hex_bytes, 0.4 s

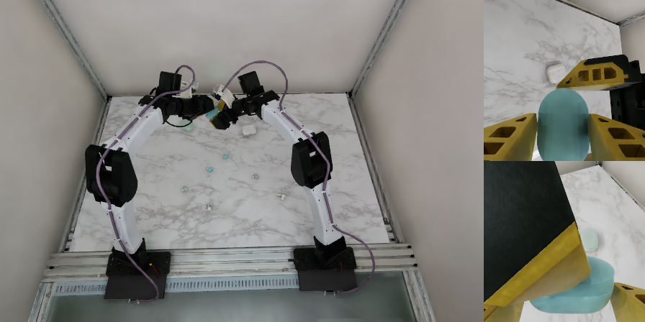R -90 757 625, -83 53 14, 23 11 97, 69. L -111 735 634, 63 62 46, 74 -67 -12, 39. Camera 938, 1 87 50, 100 -1 0

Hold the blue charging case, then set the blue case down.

7F68058027F97F5805D1D7FA7FF800800800800A34
